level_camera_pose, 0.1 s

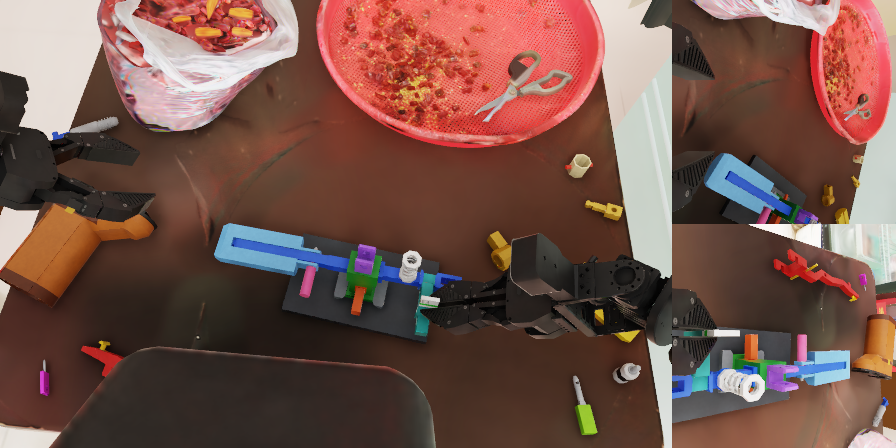R 130 710 232, -70 70 12, 18 1 98, 5. L -262 641 392, 67 67 31, 42 0 -91, 69. Camera 819, 0 89 45, 100 0 0
R533677308430570512518501598005 L435660348567567531542500409069

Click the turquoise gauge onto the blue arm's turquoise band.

R533677309430570513519500598000 L435660348567567532542500409069
